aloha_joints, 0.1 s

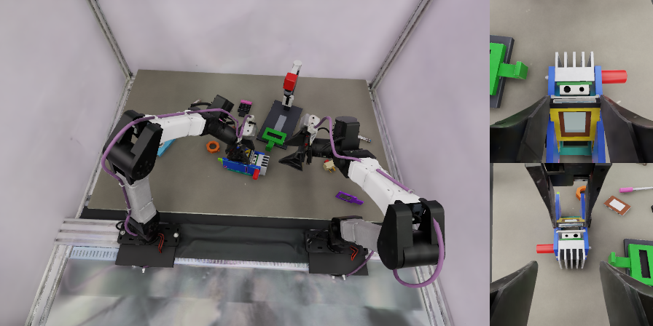R joints 8 65 34 -4 -63 -31, 248 -125 171, 24 94 -25, 97 -25 -2, 68. L joints -32 106 68 -22 54 54, 277 -13 96, -20 -84 -50, -97 22 0, 56. Camera -192 -1 869, 49 1 -87, 4 -100 2
[-0.564, 1.851, 1.188, -0.378, 0.950, 0.949, 0.64, 0.144, 1.127, 0.595, -0.069, -1.101, -0.544, 0.78]

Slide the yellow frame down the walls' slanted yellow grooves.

[-0.552, 1.859, 1.190, -0.398, 0.954, 0.965, 0.49, 0.144, 1.127, 0.595, -0.069, -1.101, -0.544, 0.78]
